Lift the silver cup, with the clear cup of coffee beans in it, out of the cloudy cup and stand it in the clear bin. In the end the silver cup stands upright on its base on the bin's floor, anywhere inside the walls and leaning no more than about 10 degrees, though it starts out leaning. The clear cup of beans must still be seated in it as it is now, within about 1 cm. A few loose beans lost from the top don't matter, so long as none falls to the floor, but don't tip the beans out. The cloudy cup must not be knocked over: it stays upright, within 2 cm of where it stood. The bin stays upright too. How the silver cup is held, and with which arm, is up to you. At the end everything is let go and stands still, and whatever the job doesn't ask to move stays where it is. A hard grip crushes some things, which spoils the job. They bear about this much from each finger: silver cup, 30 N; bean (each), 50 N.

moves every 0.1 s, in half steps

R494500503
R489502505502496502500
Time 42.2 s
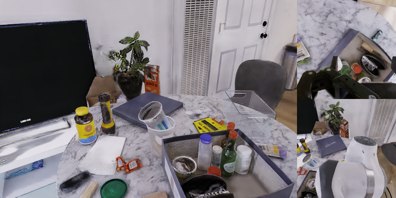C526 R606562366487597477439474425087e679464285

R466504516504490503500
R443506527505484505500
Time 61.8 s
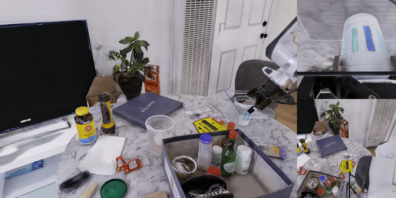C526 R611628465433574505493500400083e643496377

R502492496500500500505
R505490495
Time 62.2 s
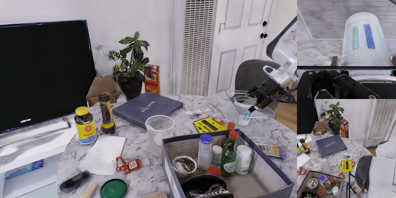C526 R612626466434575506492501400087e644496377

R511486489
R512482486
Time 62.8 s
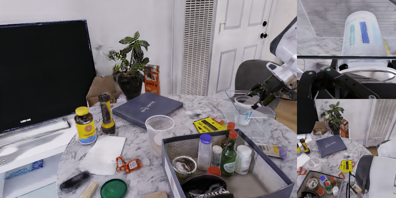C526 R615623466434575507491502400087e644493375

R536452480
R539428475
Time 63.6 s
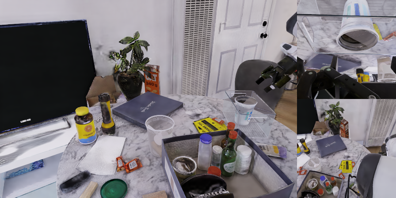C526 R624600464433574507492503400087e648480365

R503494475494498499500
R504504479494498499500
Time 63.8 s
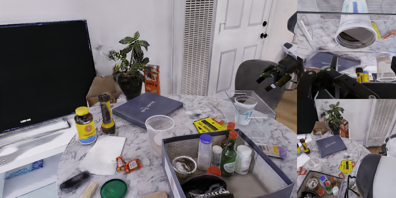C526 R624599463433574507492503400087e648479364

R504506483494498499500
R502504486
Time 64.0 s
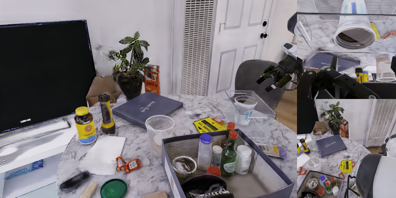C526 R624600463433574507492502400087e648479364

R503502488
R503502490
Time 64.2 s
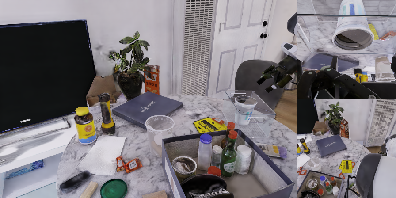C526 R624600462434574506493501400087e648479364

R501500494
hold
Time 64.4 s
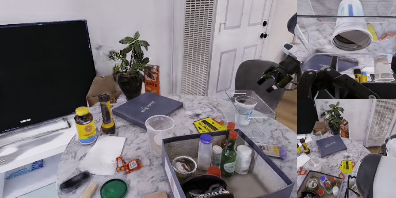C526 R624600461434575505493500400087e648479364

hold
hold
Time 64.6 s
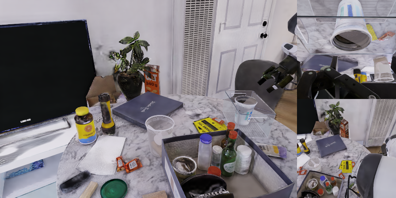C526 R624600461434575505493500400087e648479364

hold
hold
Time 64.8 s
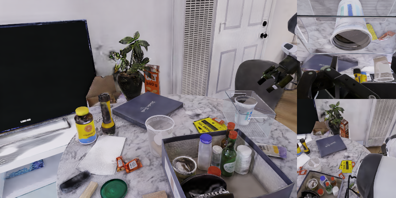C526 R624600461433574505493500400087e648479364

hold
hold
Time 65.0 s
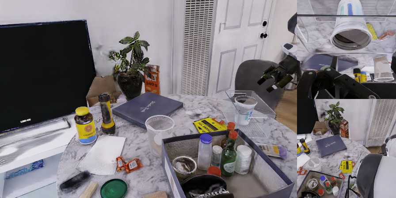C526 R624600461433574505493500400087e648479364

hold
hold
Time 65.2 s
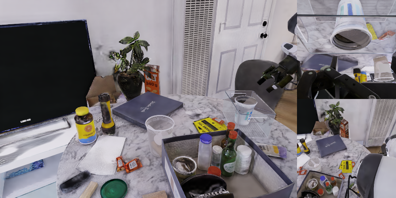C526 R624600461433574505493500400087e648479364

hold
hold
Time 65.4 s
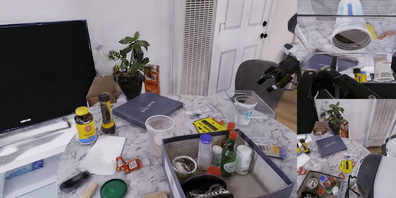C526 R624600461433574505493500400087e648479364

hold
hold
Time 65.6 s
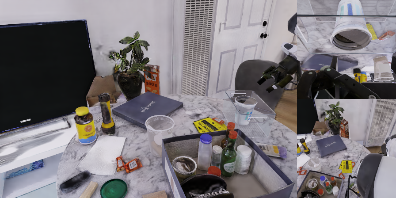C526 R624600461433574505493500400087e648479364

hold
hold
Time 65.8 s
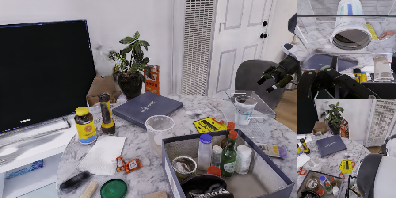C526 R624600461433574505493500400087e648479364

hold
hold
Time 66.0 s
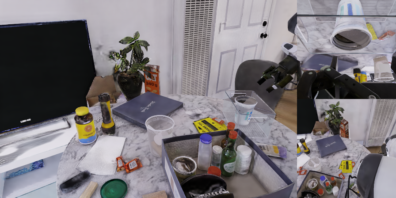C526 R624600461433574505493500400087e648479364

done
